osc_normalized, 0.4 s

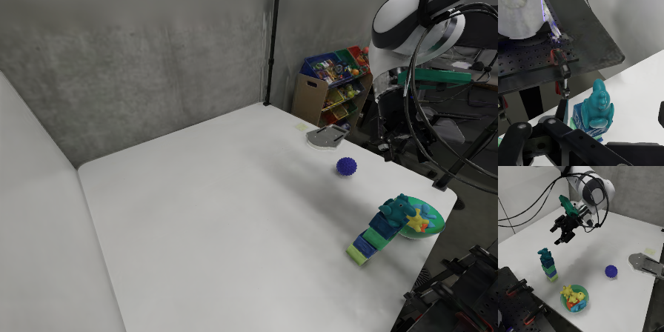R 420 41 346, -72 37 -59, 39 91 10, 88. Camera 287 528 636, 66 -37 -66, -48 -88 1

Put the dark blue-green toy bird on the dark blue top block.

done
